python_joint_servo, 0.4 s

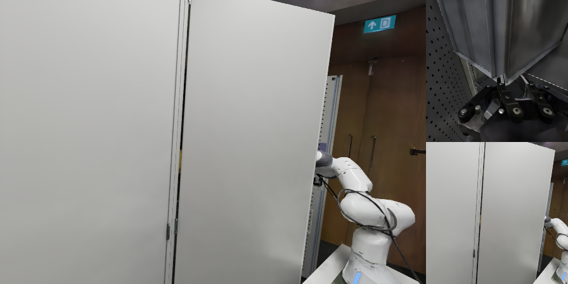R joints -40 55 41 -118 85 138 18, 591 194 69, 37 89 -27, 92 -39 -3, 34. Camera -131 963 686, 81 -58 -8, -58 -81 7
arm.servo_j([-0.700, 0.956, 0.708, -2.058, 1.490, 2.415, 0.306])
arm.gripper.move(0.034)

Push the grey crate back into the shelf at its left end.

arm.servo_j([-0.730, 0.920, 0.733, -2.109, 1.544, 2.421, 0.249])
